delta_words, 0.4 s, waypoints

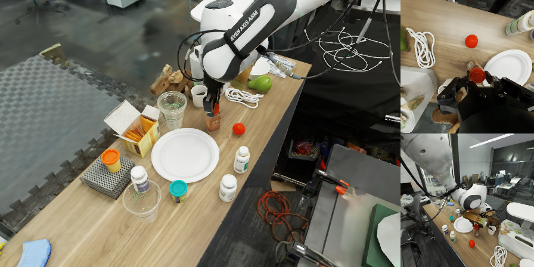R 43 626 656, 0 100 -1, -35 -1 -94, 44. Camera 723, 0 75 66, 100 0 0

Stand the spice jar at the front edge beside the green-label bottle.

R right 2 up 39 near 2 cw 1 close 40
